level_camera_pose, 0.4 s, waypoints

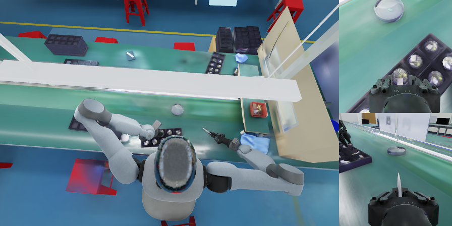R 347 1206 362, -67 45 59, 65 -2 76, 9. L -59 1180 364, 24 93 29, 76 0 -65, 41. Camera 1237, 1 91 41, 100 -1 0
R587801340433545559565498576009 L485795341524593529576500435041

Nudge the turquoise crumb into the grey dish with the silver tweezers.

R587804340432543560566499575000 L485796339524593529576500436028
